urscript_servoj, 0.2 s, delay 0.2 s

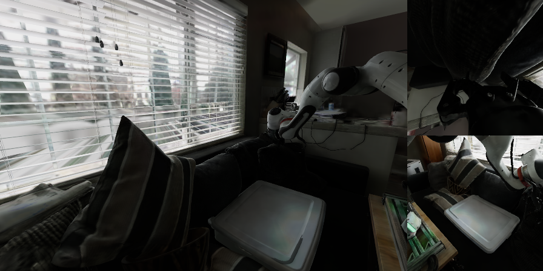R joints -38 55 1 -77 -60 155 107, 647 -538 510, 20 -60 -77, 97 1 24, 87. Camera 218 712 858, 66 -72 -22, -74 -67 -2
servoj([-0.6685, 0.9570, 0.0088, -1.3468, -1.0520, 2.7060, 1.8709])
rq_move(0)

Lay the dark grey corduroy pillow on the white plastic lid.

servoj([-0.7120, 1.2426, 0.0530, -0.9752, -0.9757, 2.6664, 1.7004])
